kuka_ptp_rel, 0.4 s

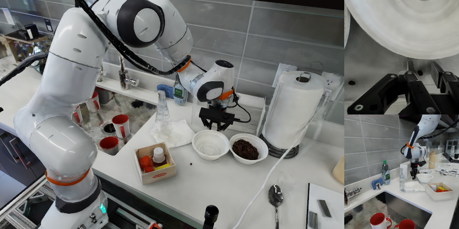R joints -9 34 -13 -115 13 148 -43, 556 -227 16, 0 0 -100, -19 98 0, 29. Camera -196 -444 733, 67 39 -63, 50 -86 0

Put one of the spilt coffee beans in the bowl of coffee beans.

PTP_REL {A1 -0.29, A2 0.01, A3 0.26, A4 0.09, A5 -0.27, A6 -0.01, A7 0.18}
GRIP(29.7)
